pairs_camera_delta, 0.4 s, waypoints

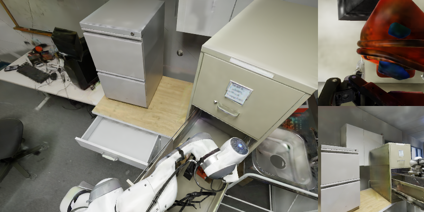R 275 348 862, -4 61 79, 61 -61 50, 82. Camera 1110, 0 -63 -77

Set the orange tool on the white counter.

position x=+0 y=-1 z=+0 rotation rx=+0.0 ry=+0.1 rz=+0.0 grip=-53
